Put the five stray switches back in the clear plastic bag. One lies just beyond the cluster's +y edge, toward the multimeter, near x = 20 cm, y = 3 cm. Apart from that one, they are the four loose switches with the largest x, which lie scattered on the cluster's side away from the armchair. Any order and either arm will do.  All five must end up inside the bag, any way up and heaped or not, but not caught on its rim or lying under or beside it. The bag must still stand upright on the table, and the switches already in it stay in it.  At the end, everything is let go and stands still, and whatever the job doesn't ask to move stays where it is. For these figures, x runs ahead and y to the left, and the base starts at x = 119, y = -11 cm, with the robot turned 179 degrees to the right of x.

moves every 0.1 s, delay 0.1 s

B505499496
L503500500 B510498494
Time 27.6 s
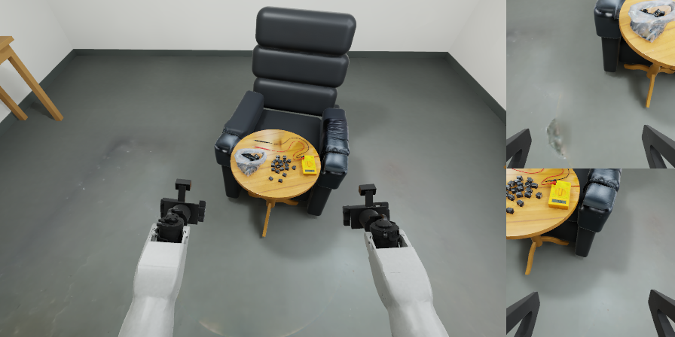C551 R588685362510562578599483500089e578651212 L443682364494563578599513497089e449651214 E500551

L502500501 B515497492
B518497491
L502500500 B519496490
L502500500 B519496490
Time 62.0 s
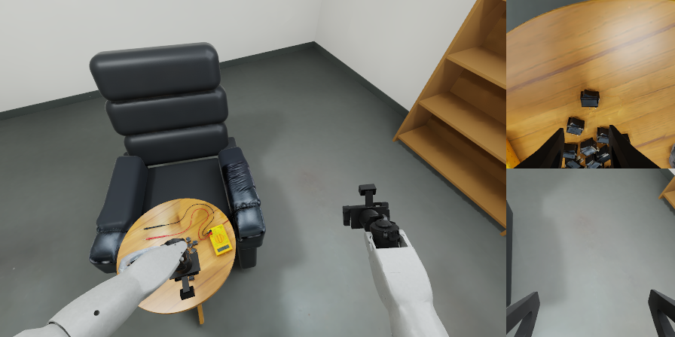C550 R588684361510562578599483500089e577651210 L439740320500600500404500471035e399628236 E500551

L499504505
L498504506
L499507503
L501506501
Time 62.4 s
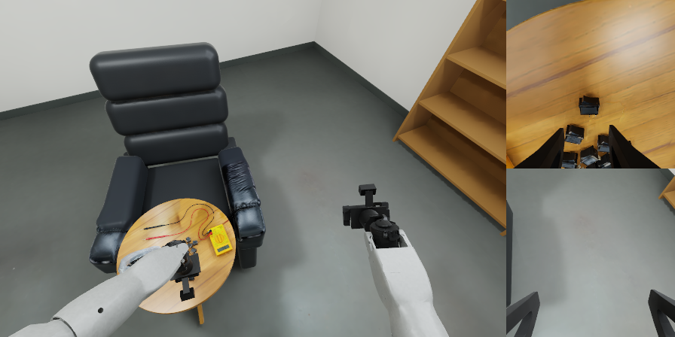C550 R588684361510562578599483500089e577651210 L439742320500600500404500472035e399628238 E500551

L503503500
L502501501e499498504
Le498497504
L499499502
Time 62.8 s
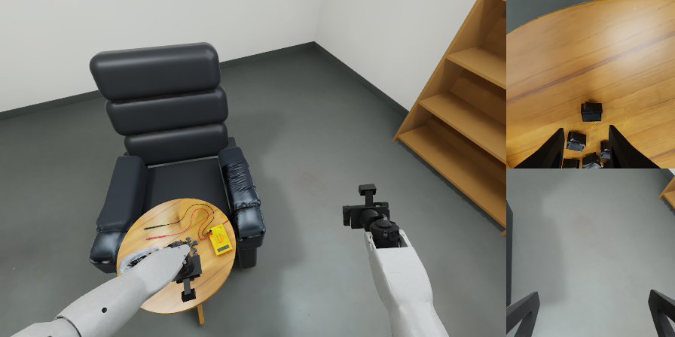C550 R588684361510562578599483500089e577651210 L440744319500600500404500473035e400629239 E500551

L498499502
hold
hold
hold
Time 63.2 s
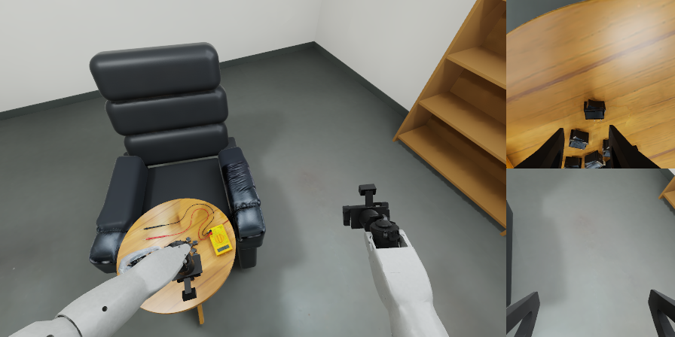C550 R588684361510562578599483500089e577651210 L440743320500600500404500472035e400628240 E500551

hold
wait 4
L499505499
L496510498
L496513497
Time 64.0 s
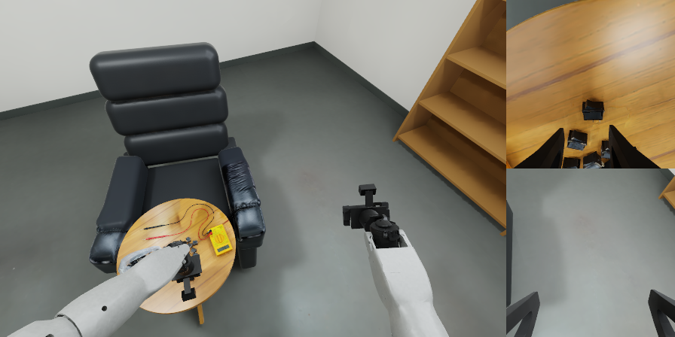C550 R588684361510562578599483500089e577651210 L439745320500600500404500472035e400628240 E500551

L498512498
L503512500
L504512501
L503510501
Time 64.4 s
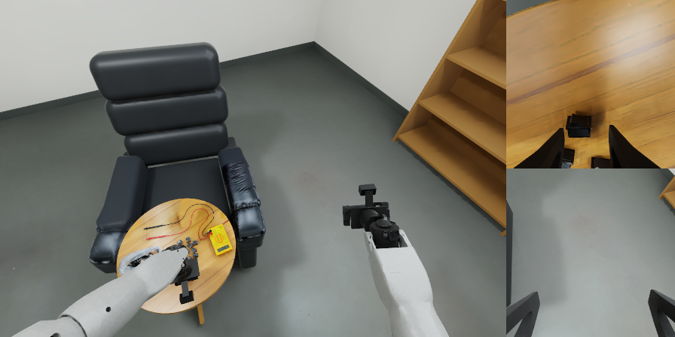C550 R588684361510562578599483500089e577651210 L437750319500600500404500471035e402629240 E500551

L503508501
L503504501500501500471e502499506
L503501501500501500471e500498505
L502498503500500500484
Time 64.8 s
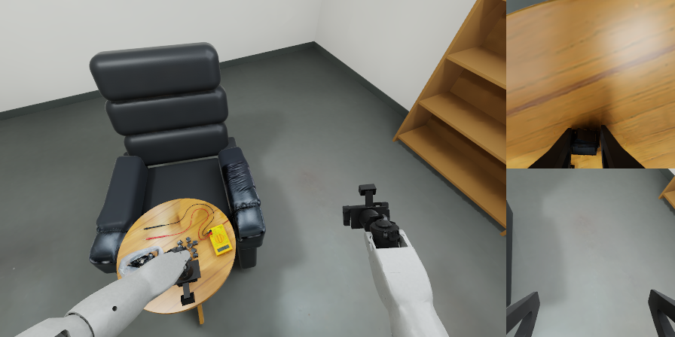C550 R588684361510562578599483500089e577651210 L438753319499600500404499472021e403630242 E500551

L502499501500500500488
L502500500500500500488
L500500499500501500488
L500492500
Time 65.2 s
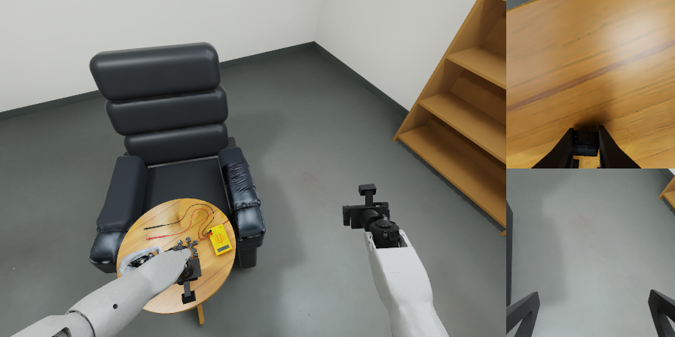C550 R588684361510562578599483500089e577651210 L438752320500600500404500472020e403630242 E500551

L500484500
L497472501
L491465502
L486469502
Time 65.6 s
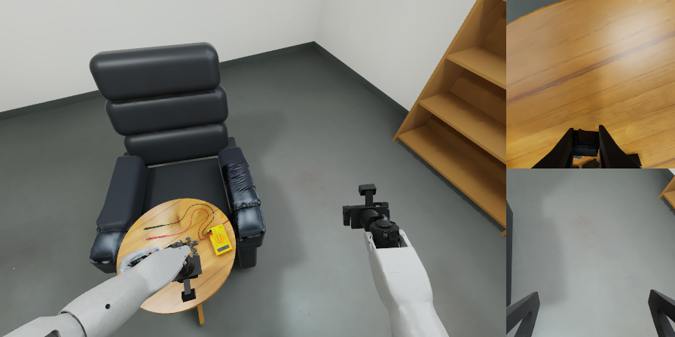C550 R588684361510562578599483500089e577651210 L439745321500600500404500473020e400628241 E500551

L485476502
L492488500
L497497498
hold
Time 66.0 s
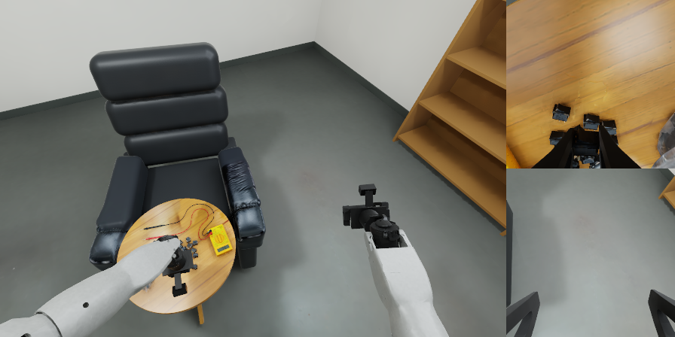C550 R588684361510562578599483500089e577651210 L433736322499600501404500472020e393623240 E500551

L502501498
L502501498
L502501498
L502501498
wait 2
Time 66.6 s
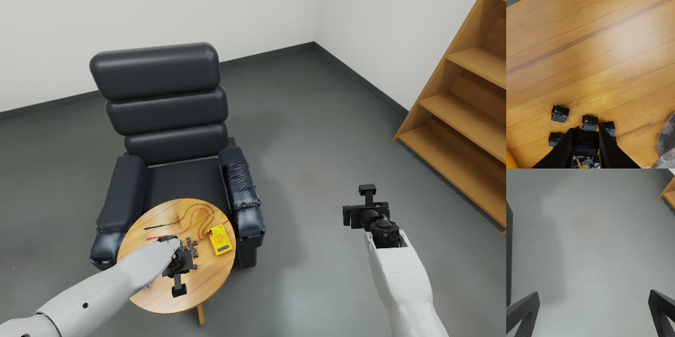C550 R588684361510562578599483500089e577651210 L433737322499600501404500472020e393623240 E500551

hold
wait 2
L492496503
L484492505
L472489508
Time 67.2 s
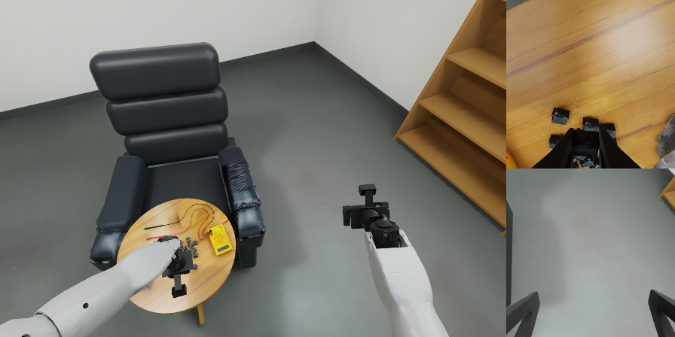C550 R588684361510562578599483500089e577651210 L433737321500600500404500473020e393623240 E500551

L460489510
L468491510
L467493511501500501490e488485508
L466496510e488484510
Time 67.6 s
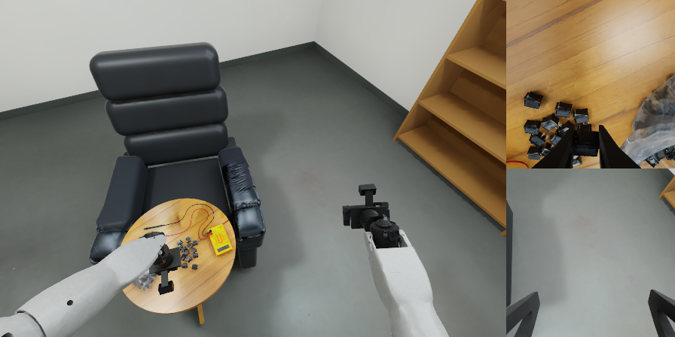C550 R588684361510562578599483500089e577651210 L424734323500600500404500473020e389619239 E500551

L466495511
L462494515501500502490
L460497513
L468498510
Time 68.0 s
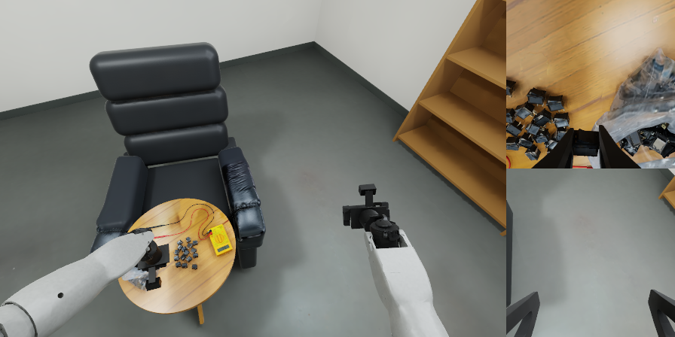C550 R588684361510562578599483500089e577651210 L412733326501600500403501475020e385615242 E500551

L470499507e494488509
L470500507e494488511
L470501512501500500490
L471503515
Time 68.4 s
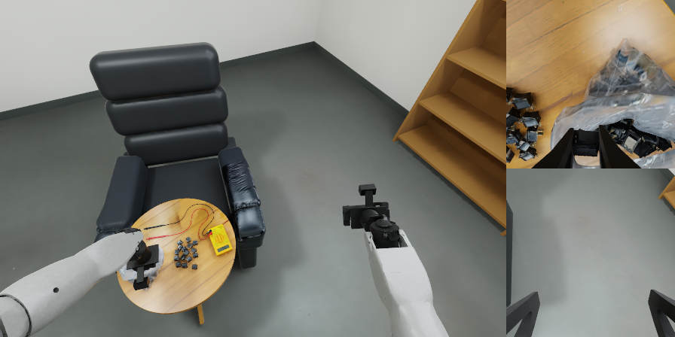C550 R588684361510562578599483500089e577651210 L402735327501600498403501476020e384612245 E500551

L482511508
L492518503
L502518500
L504513502e508502511
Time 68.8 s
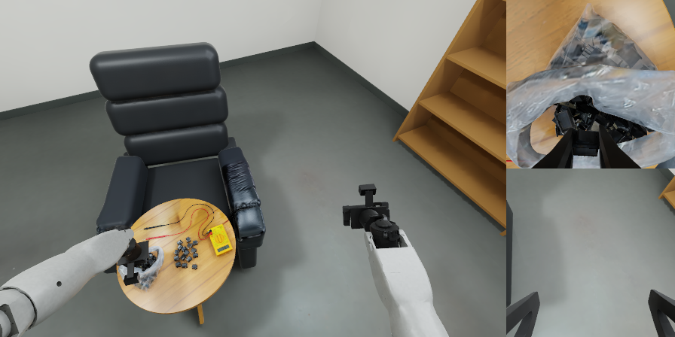C550 R588684361510562578599483500089e577651210 L394739330500600499403500475020e386613248 E500551

L501506503501500501514e502497509
L496498507501500501508
L497494510502499500506
L495496505
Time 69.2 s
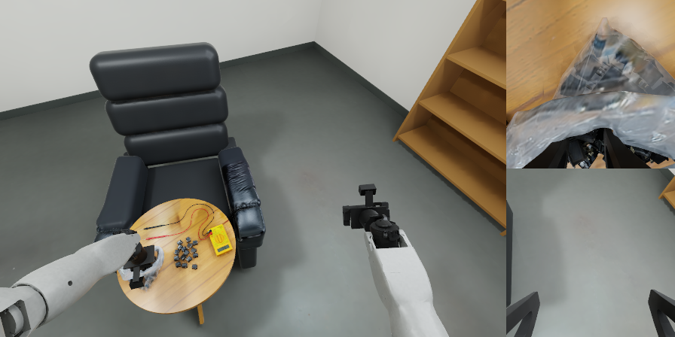C550 R588684361510562578599483500089e577651210 L397743329501600499403500476028e389614251 E500551

L496498502
L496499501
L498490501
L498481501
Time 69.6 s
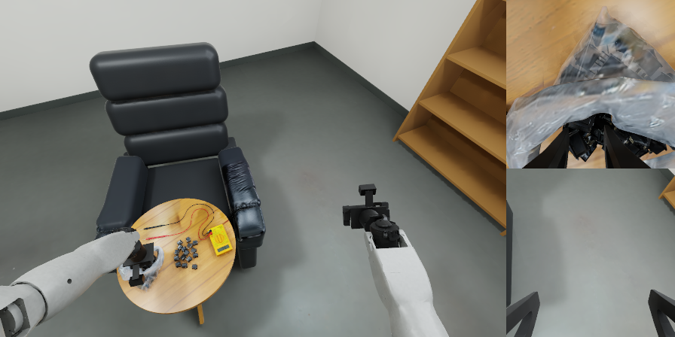C550 R588684361510562578599483500089e577651210 L396741330500600499403500476028e388613251 E500551

L502478499
L507480497
L522488494500501500509
L532496489499502500509e496496498
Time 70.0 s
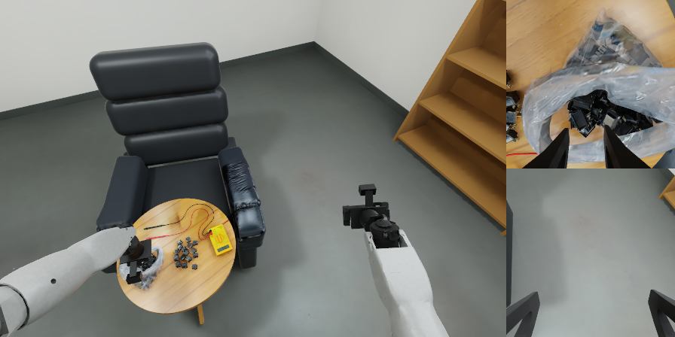C550 R588684361510562578599483500089e577651210 L397733330499600500403499475029e383609249 E500551

L526501491500502499505e498497502
L528500494
L529497497
L534497493
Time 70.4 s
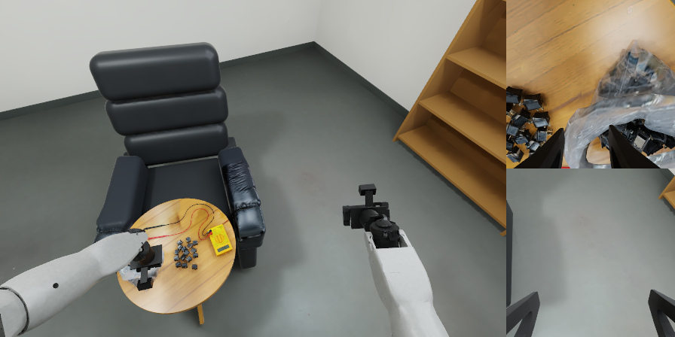C550 R588684361510562578599483500089e577651210 L408734326499600499403499477035e383609248 E500551

L539499490
L539502487499502499500
L530502490
L526502494
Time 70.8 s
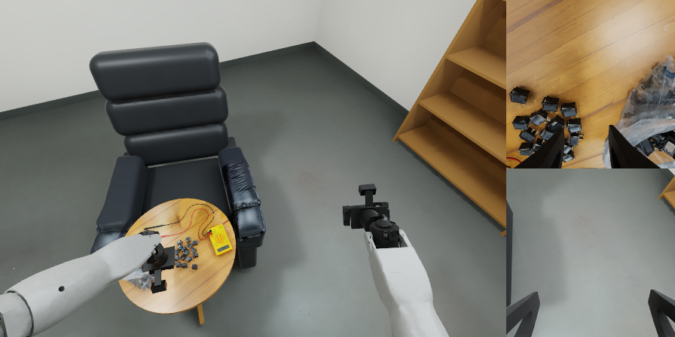C550 R588684361510562578599483500089e577651210 L421733323500600500403500478035e384610247 E500551

L525503495
L522510497
L519514500
L514512501
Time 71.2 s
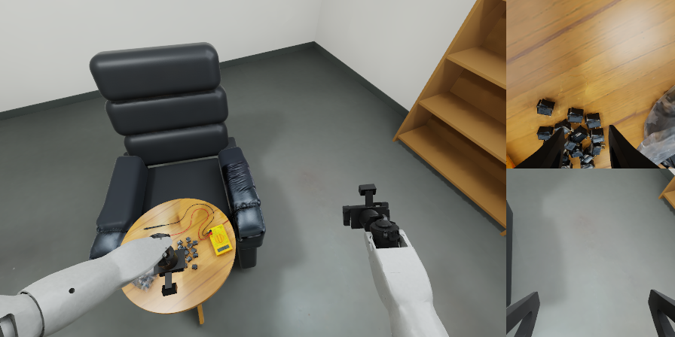C550 R588684361510562578599483500089e577651210 L429735322500600500402500478035e386613248 E500551

L506510503
L502510504
L498510505
L500509504500501500500
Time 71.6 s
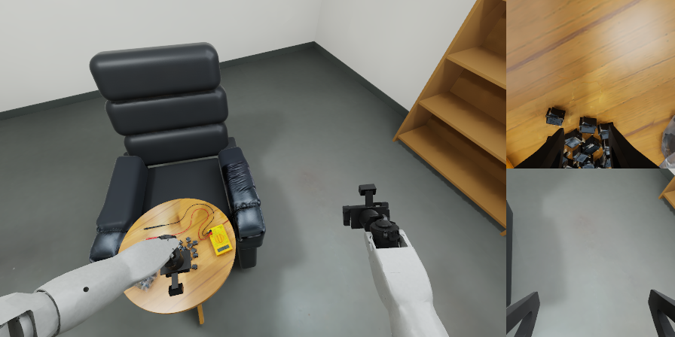C550 R588684361510562578599483500089e577651210 L431739323500600500403500478035e390616249 E500551

L502508504
L504507503
L502506505
L501506505
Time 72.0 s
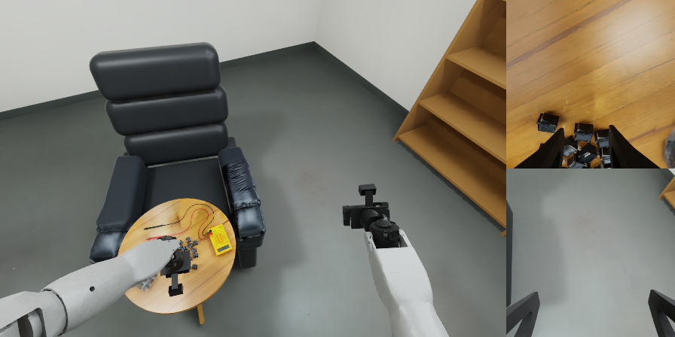C550 R588684361510562578599483500089e577651210 L430743324500600499402500478035e392618250 E500551

L501503503
L502501501
L502500501
L502500501
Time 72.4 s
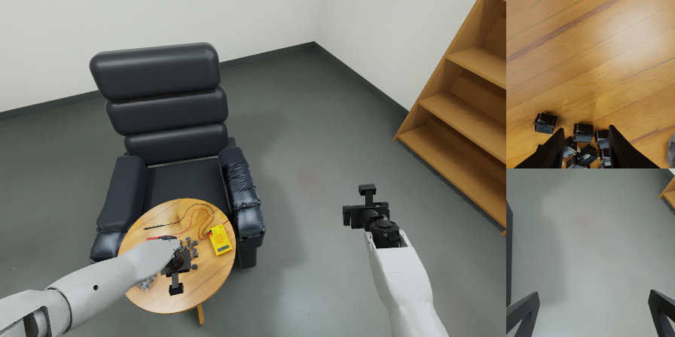C550 R588684361510562578599483500089e577651210 L430744324500600499402500478035e393618251 E500551

L502500500
hold
Le499497504
Le499497504
L500498503
L500498503
hold
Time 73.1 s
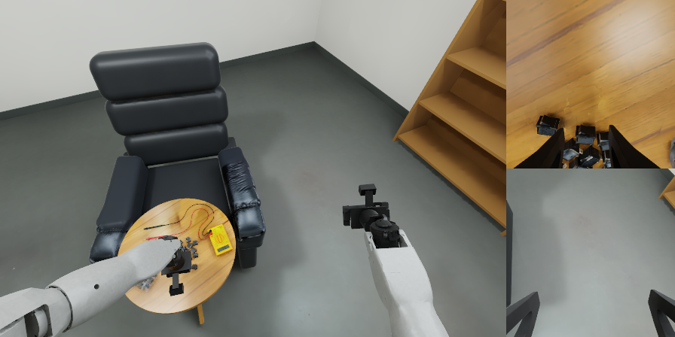C550 R588684361510562578599483500089e577651210 L431744324500600499402500479035e393618252 E500551

hold
hold
hold
hold
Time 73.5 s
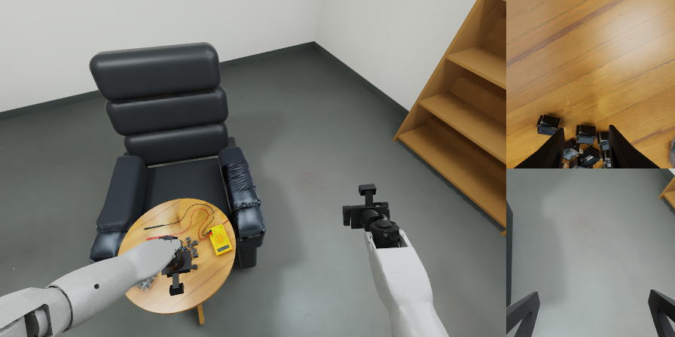C550 R588684361510562578599483500089e577651210 L431744324500600499402500479035e394618252 E500551

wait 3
L500505504
L499509509
L499511511500499501500
L503511511
L503510509
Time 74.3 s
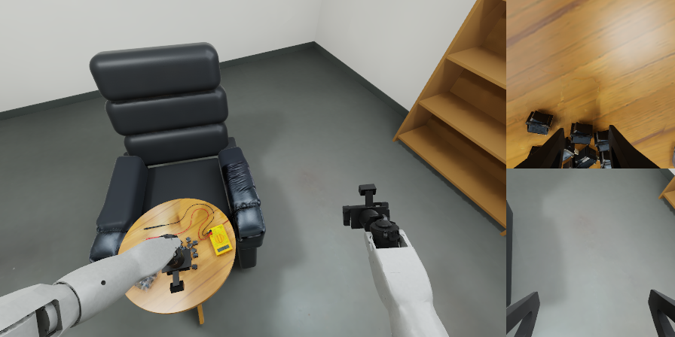C550 R588684361510562578599483500089e577651210 L430747327500600500403500477035e397619254 E500551

L501509506
L500508505
L499507504
L499506505
